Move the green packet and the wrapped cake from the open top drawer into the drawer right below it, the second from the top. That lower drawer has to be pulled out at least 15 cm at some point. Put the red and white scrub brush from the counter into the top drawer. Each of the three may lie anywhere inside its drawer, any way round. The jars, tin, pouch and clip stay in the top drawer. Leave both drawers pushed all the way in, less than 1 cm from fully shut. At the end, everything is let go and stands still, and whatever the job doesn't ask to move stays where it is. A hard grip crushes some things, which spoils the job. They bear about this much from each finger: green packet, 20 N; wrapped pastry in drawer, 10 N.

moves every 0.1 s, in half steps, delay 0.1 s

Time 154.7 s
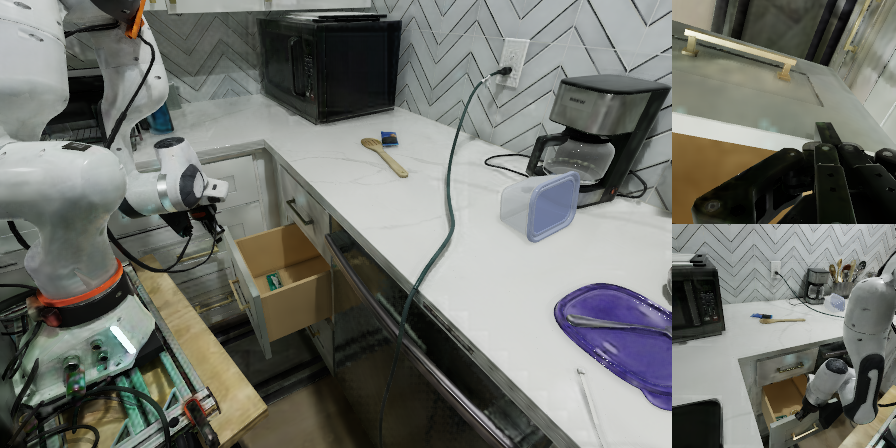C534 R412655456506597523430488570000e397495414

R530594508504524496500
R535588518502520496500
R542570529502514496500
R546550535502508498500
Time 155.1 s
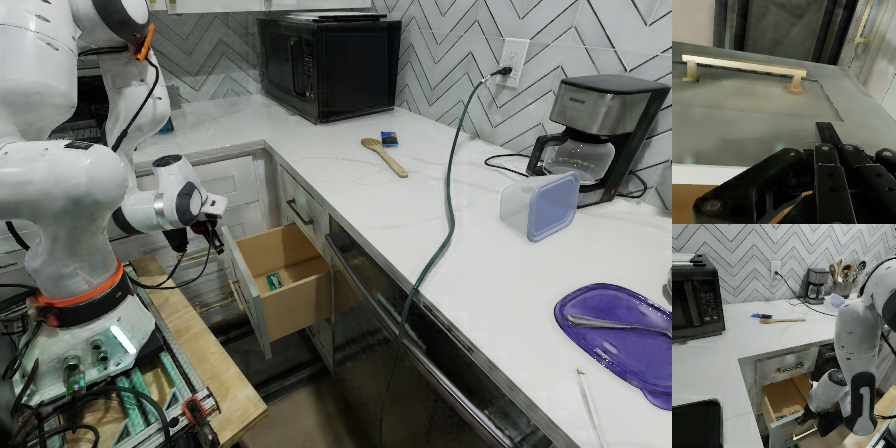C534 R413665454509597523438487578000e394504422

R563530546504508494500
R581520554505510488500
R571516547505508488500
R588514554507512484500
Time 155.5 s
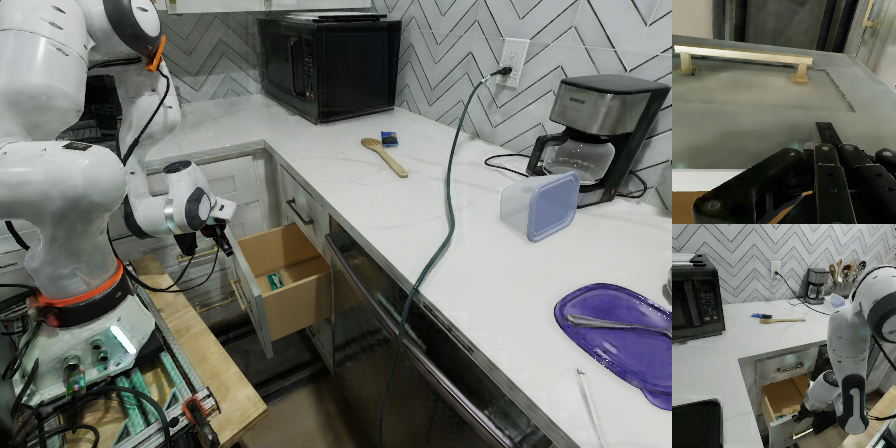C534 R419668458512596524442487580000e396509426

R602514561507512480500
R602514561507512478500
R610516564508512476500
R614516566510512475500
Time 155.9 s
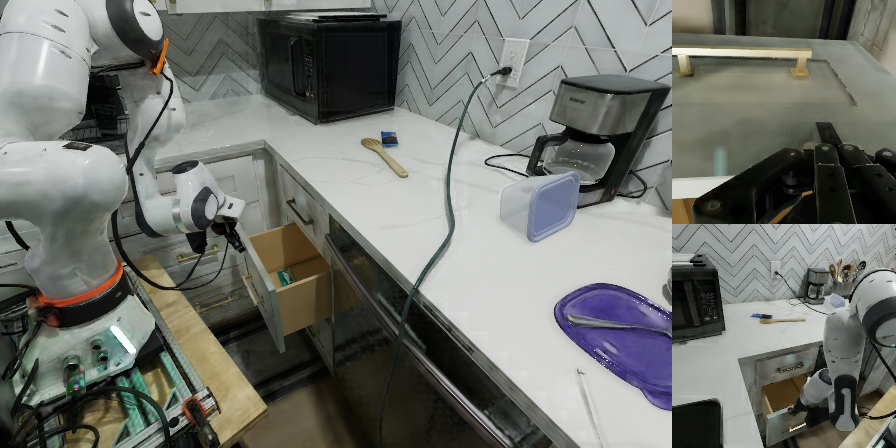C534 R428669463519595527447487584000e396512427

R602516559508510476500
R606516559508510474500
R608516562508510474500
R598516555506508476500
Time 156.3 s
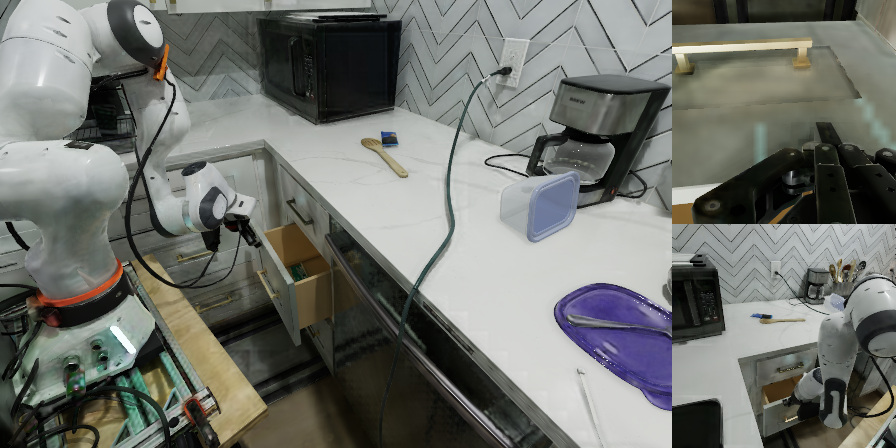C534 R440669470529591529453487587000e394516430

R602516557506506476500
R598516555506506478500
R595516553503506480500
R573516541501502484500
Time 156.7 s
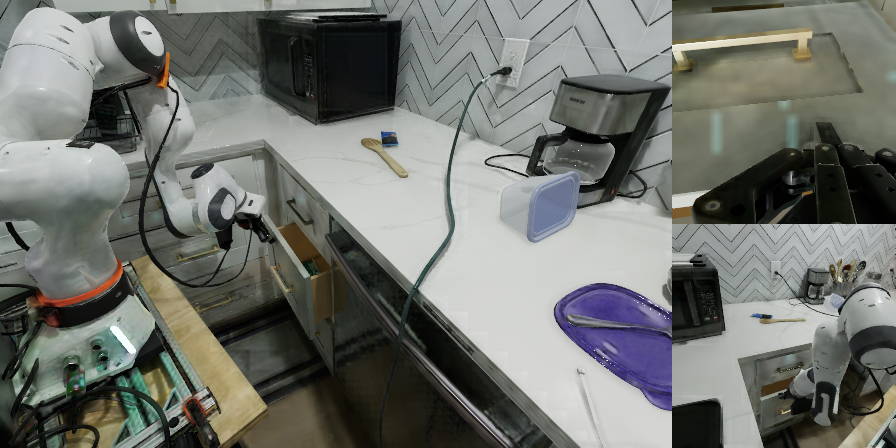C534 R451669476538587531457487589000e393522432

R566516537499500488500
R558516530497498492500
R552514528496498494500
R551514524494498496500
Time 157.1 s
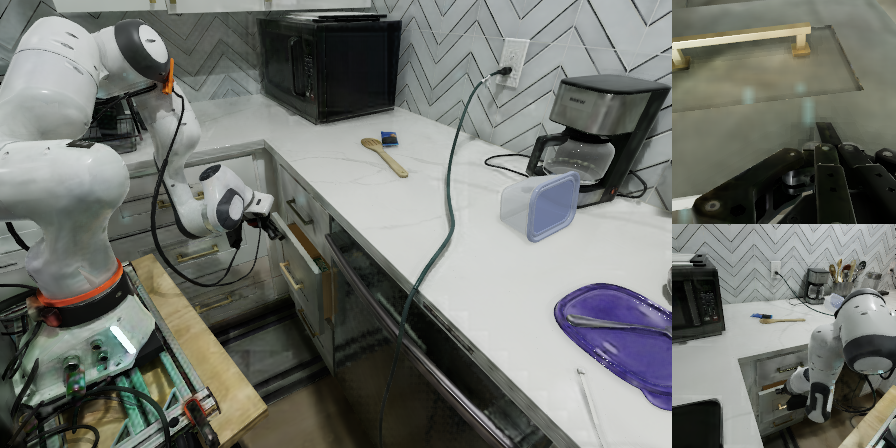C534 R457669480541585532457487590000e393526434

R549512523494498496500
R547512521494498498500
R539514517494498498500
R539514517494496498500
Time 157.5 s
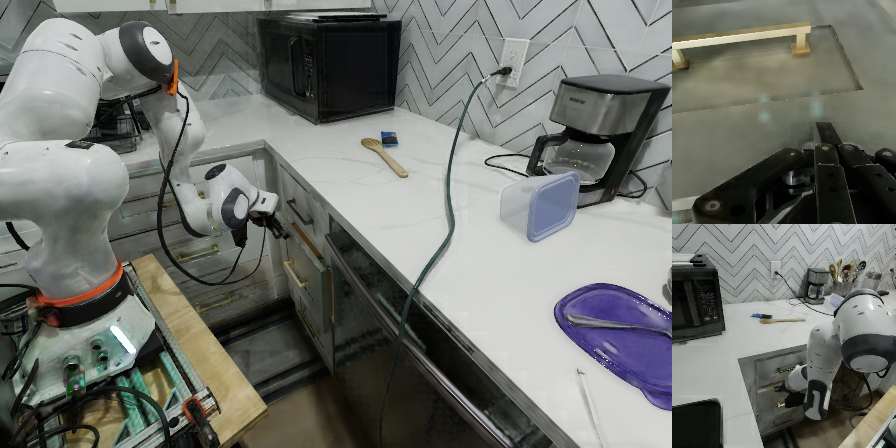C534 R461670482542585532458487590000e395526434

R537514517494496498500
R537514517494496498500
R533514514494496498500
R529514512494496498500
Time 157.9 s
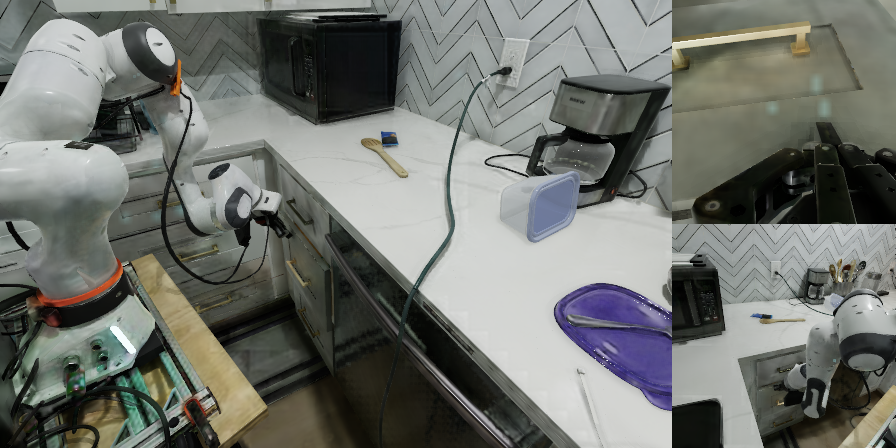C534 R463670483542585532458487590000e397527434

R525514510494496498500
R523514510494496498500
R522514507494496498500
R522512507494498500500
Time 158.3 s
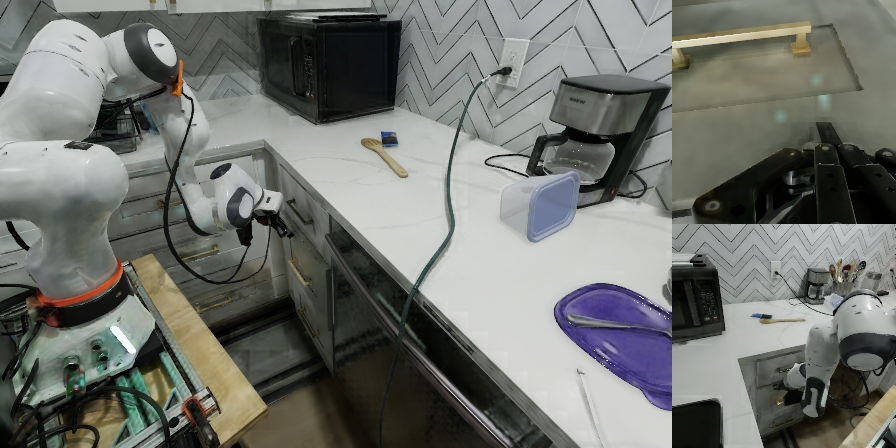C534 R464670483543585532457488590000e397527434

R516510505
R510508503
R502504500
R494504498
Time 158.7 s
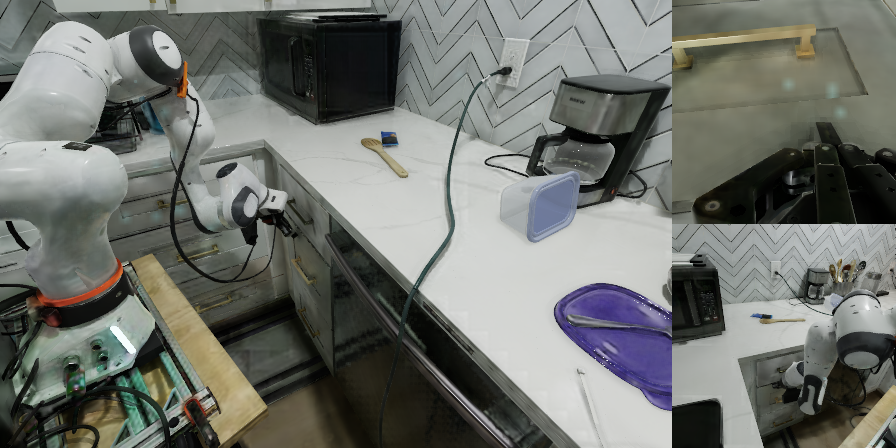C534 R467671485543585531456489589000e399528434

R492502495
R492502495
R492500495
R492500497
R492498497
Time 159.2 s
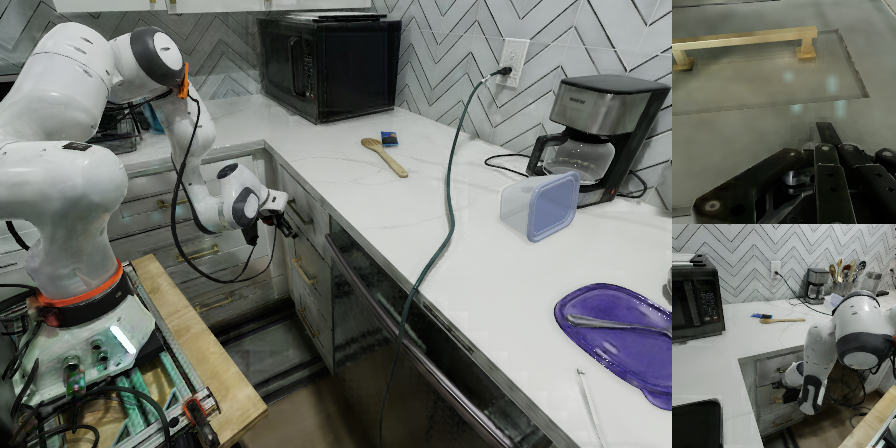C534 R467671485543585531456490589000e400529434

R494498496
R496498496
R498496496
R498496496
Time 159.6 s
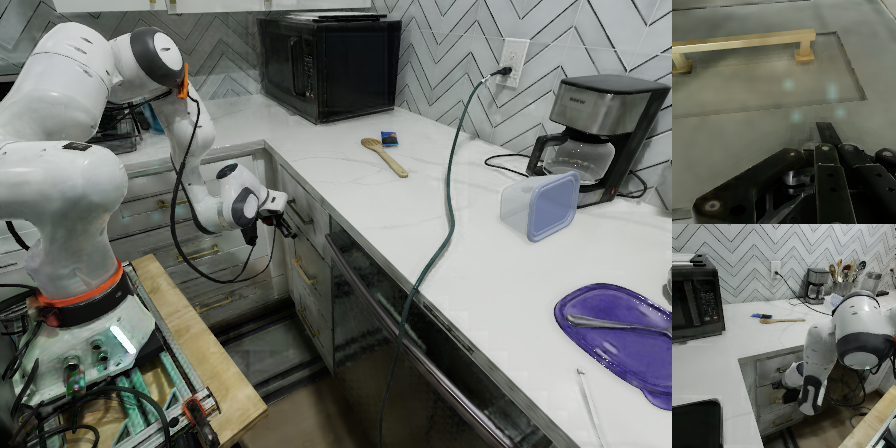C534 R467672485542585531457489589000e400529434

R473494486497500508500
R449494478495498516500
R434486473494498522540
R434478473494496524540
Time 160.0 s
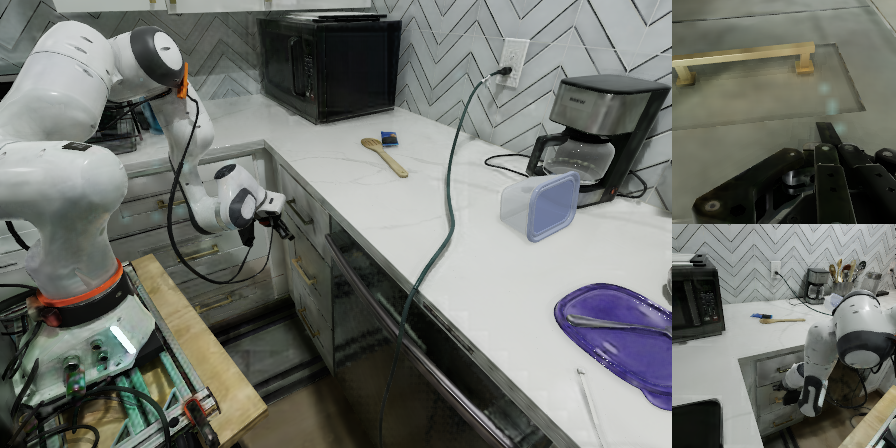C534 R463673483540587530457489590001e400527434

R444470476494496522540
R463472481495496516540
R469474484495496514540
R471480486495496514540
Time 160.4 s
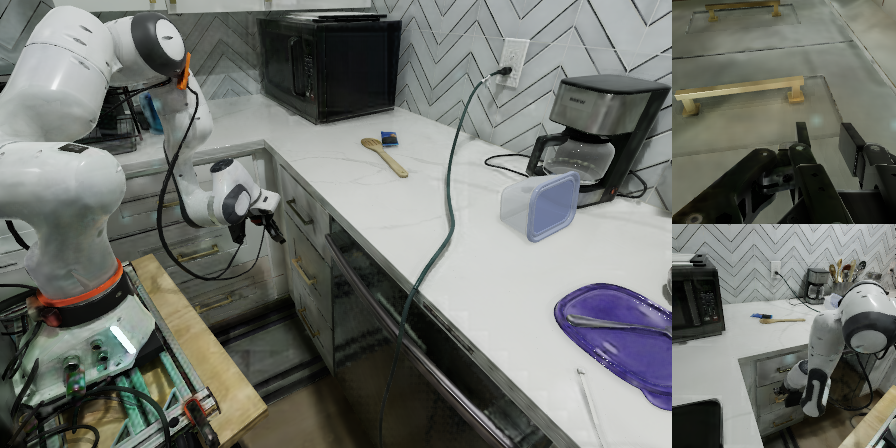C534 R456671480532591528458487590032e404521431

R471484486497496512540
R475484486497498512540
R477484486497498510534
R479484489497498510525
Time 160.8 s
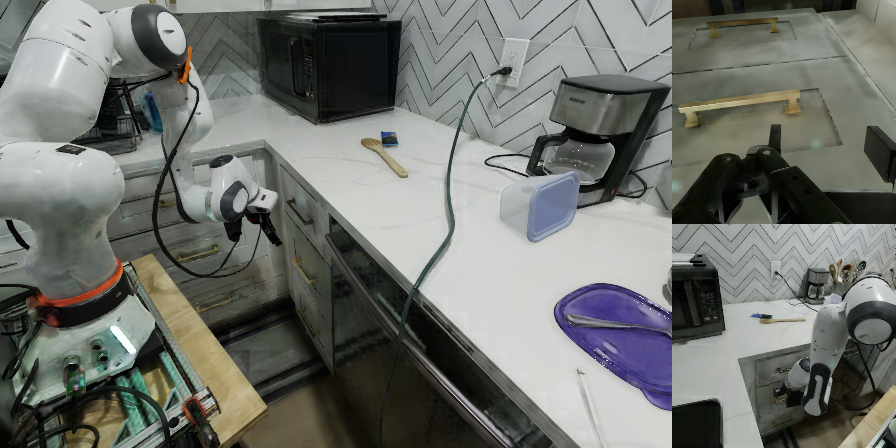C534 R452670479527592527458486590067e406517429

R479484489497496510516
R483484491497496508507
R491486491498498506500
R494488494
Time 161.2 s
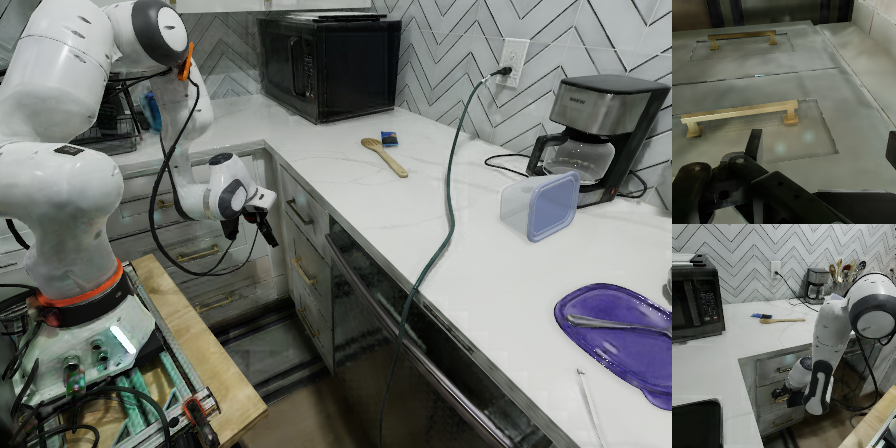C534 R449669478524594526458486590088e408515428

R496490496
R496492498
R498492498
R500492498
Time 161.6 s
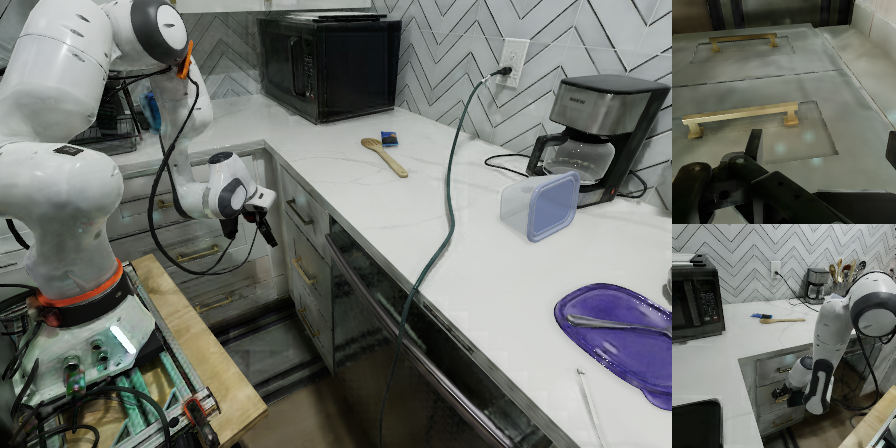C534 R449668478523594525458486590088e408514427

R500494498
R500496498
hold
hold
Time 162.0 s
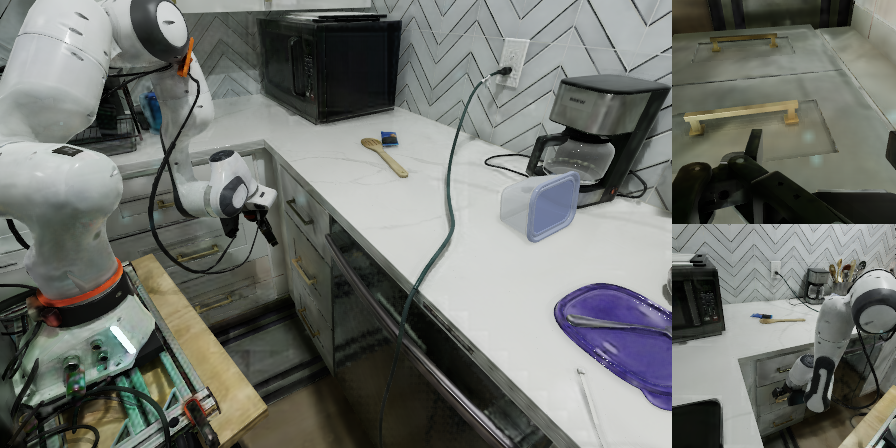C534 R449667477522594525457486589088e409512426

R498502502
hold
hold
hold
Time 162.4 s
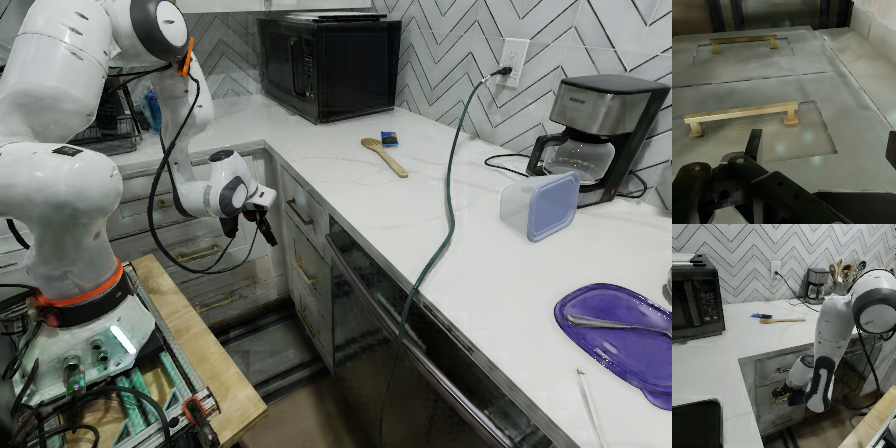C534 R448667477522594525458486589088e409512426

hold
hold
hold
hold
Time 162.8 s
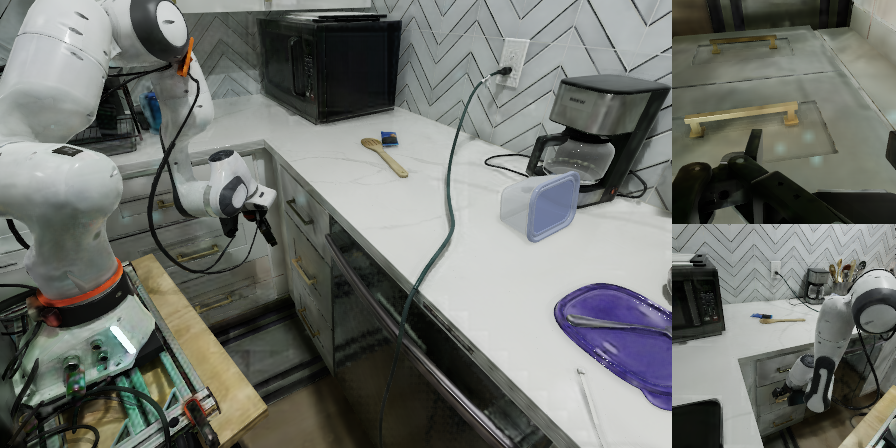C534 R448667477522594525458486590088e409512426

hold
hold
hold
hold
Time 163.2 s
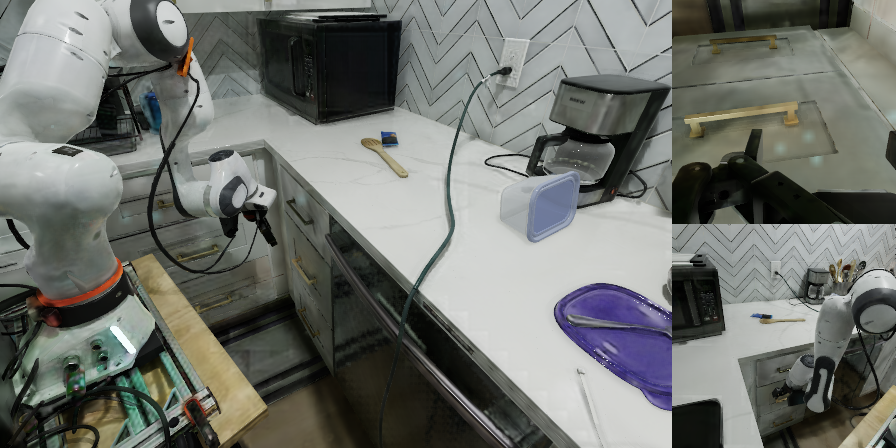C534 R448667477522594525458486590088e409512426

hold
hold
hold
hold
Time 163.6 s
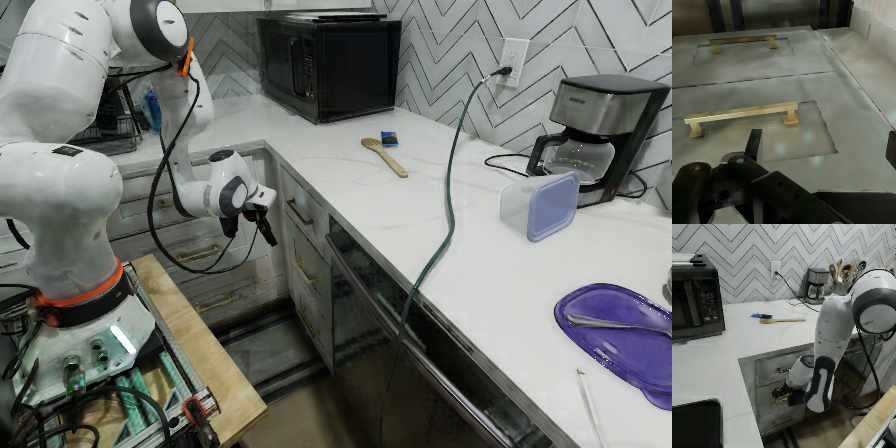C534 R448667477522594525458486590088e409512426

done
